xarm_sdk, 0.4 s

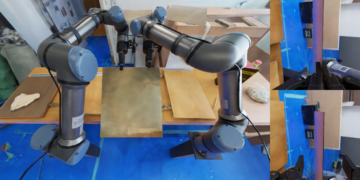R 382 -80 319, -89 0 -46, -46 -1 89, 61. L 381 92 316, -89 1 -46, -46 -1 89, 3. Camera -113 2 761, 59 1 -81, 1 -100 0
right.set_servo_cartesian([381.9, -79.8, 319.4, 117.2, 0.4, -90.0])
right.set_gripper_position(593)
left.set_servo_cartesian([380.6, 92.4, 316.3, 117.1, 0.4, -90.2])
left.set_gripper_position(30)

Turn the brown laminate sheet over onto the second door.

right.set_servo_cartesian([385.2, -153.5, 322.0, 117.2, 0.1, -90.3])
right.set_gripper_position(754)
left.set_servo_cartesian([382.1, 94.1, 316.4, 117.1, 0.4, -90.2])
left.set_gripper_position(0)
